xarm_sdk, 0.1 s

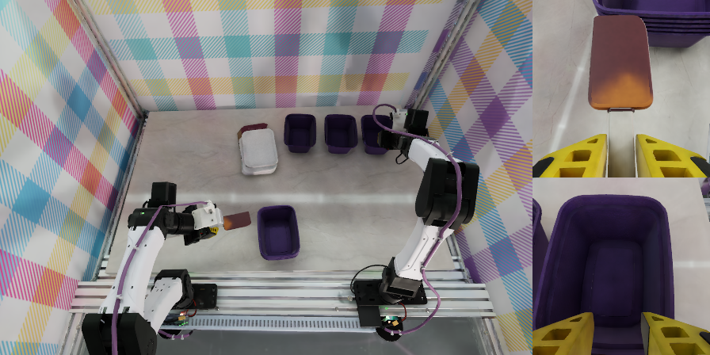R 505 -386 106, 71 1 -71, 0 -100 -1, 31. L 175 205 136, 25 -60 -76, -97 -22 -14, 16. Camera -159 26 947, 52 2 -85, -1 -100 -4
right.set_servo_cartesian([504.6, -386.0, 106.1, -178.8, -45.1, -0.6])
right.set_gripper_position(281)
left.set_servo_cartesian([174.7, 205.2, 136.3, -169.4, -39.0, -84.1])
left.set_gripper_position(146)

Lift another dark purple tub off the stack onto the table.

right.set_servo_cartesian([446.3, -331.3, 126.3, -179.5, -45.3, -2.5])
right.set_gripper_position(289)
left.set_gripper_position(0)
